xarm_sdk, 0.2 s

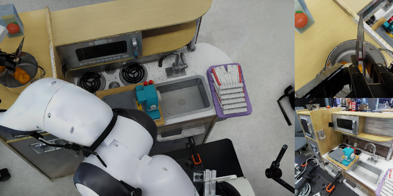R 603 422 550, 39 -35 -85, -65 -76 1, 17. Camera -21 131 1462, 41 -8 -91, -19 -98 0
arm.set_servo_cartesian([603.4, 422.3, 549.6, 179.2, -31.6, -40.2])
arm.set_gripper_position(167)

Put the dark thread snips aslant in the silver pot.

arm.set_servo_cartesian([597.1, 427.1, 519.8, 179.7, -30.8, -39.8])
arm.set_gripper_position(0)
